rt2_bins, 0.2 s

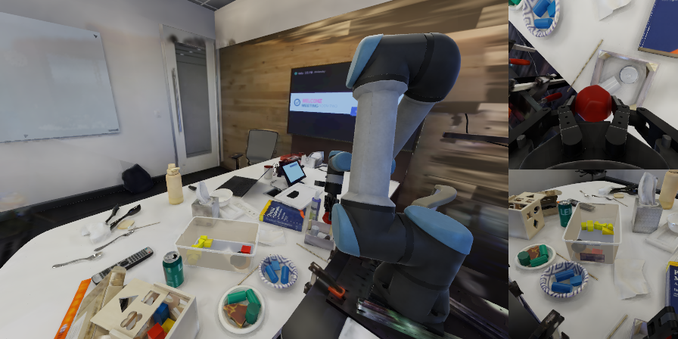R 301 -266 153, -14 34 -93, 55 -76 -36, 53. Camera 75 534 645, 62 -71 -34, -74 -67 3

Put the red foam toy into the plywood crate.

0 131 121 112 116 118 129 214
